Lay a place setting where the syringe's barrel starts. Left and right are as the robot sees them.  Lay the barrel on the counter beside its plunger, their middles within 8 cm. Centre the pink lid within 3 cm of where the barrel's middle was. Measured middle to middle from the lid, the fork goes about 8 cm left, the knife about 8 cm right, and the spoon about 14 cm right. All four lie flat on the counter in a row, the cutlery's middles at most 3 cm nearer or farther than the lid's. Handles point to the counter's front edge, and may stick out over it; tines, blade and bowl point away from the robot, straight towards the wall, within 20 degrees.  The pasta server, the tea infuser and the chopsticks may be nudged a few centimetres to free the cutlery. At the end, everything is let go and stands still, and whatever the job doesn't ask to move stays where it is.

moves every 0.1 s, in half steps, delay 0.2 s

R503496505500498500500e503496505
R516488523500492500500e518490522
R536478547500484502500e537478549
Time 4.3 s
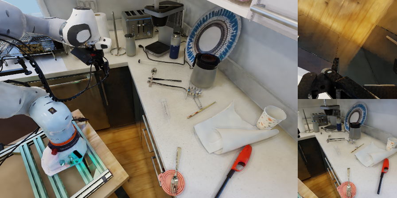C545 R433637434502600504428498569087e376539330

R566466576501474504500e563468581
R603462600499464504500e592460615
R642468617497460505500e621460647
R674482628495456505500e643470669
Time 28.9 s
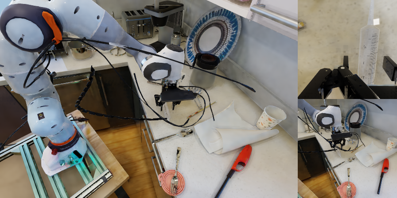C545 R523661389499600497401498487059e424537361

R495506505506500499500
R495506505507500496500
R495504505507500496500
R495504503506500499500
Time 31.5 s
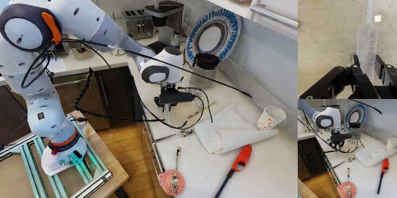C545 R522662389500600500401500488030e423537360

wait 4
R500490502
R500480502
R500458502
R500440500
R500424500
R500418498
R499436496
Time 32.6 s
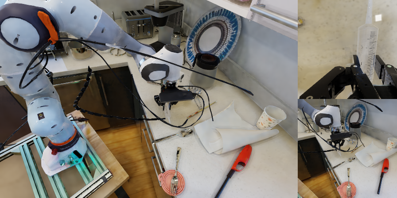C545 R523657390500600501401500488030e421536359

R499460494
R500482492494500501490
R500494492494500501490
R502498491492500502490
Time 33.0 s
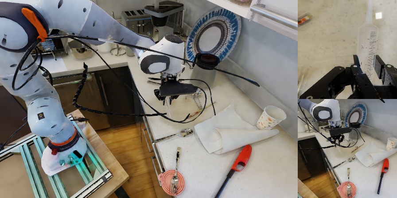C545 R522650390501600503401501488030e417535357

R502496493
R505496497
R504498501
R504500501
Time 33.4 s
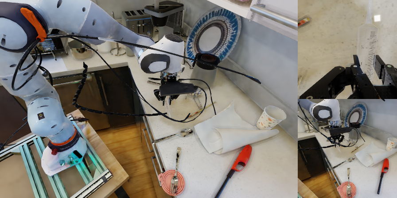C545 R522649389500600500401500487030e417535357

R503502503
R503504503
R501504504
R500502502
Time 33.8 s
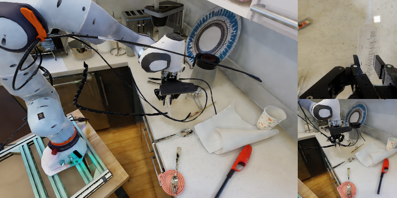C545 R523649389500600499401500488030e417535357

hold
hold
hold
hold
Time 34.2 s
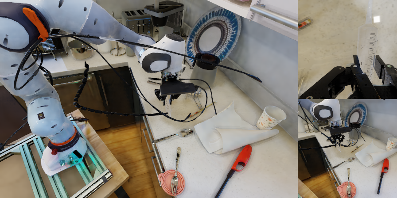C545 R523649389500600499401499488030e418535358

R503498522500492500490e503502505
R510494584500470498490e521508526
R516490673498438499490e541520558
R506492773496404499490e561536598
R504498724496420501490e556532585
R481508773496404501490e558548611
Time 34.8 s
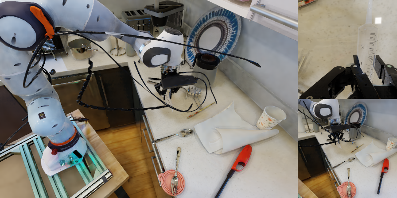C545 R523647403501600499404501472030e419536361

R446516806497388503490e553562631
R457514735499410502490e541552605
R414518769499404504490e530564620
R384524764501402506490e516570622
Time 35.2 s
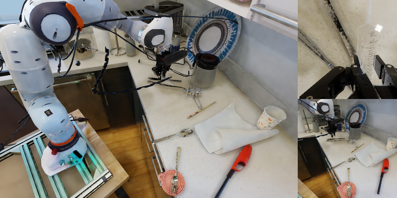C545 R516647445503600498428501430030e425542375

R414516694501424506490e512556592
R404518678501430506490e503556588
R430516626501446506490e504544565
R462510578503464505490e506532542
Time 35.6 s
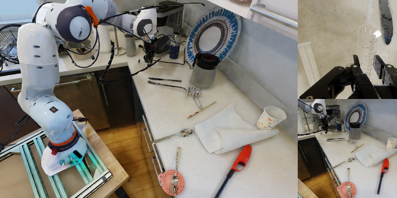C545 R499649482503600498464499407030e427549391

R487504540503480505490
R503502514503488505490
R509498502503492505490
R506498500503494505490
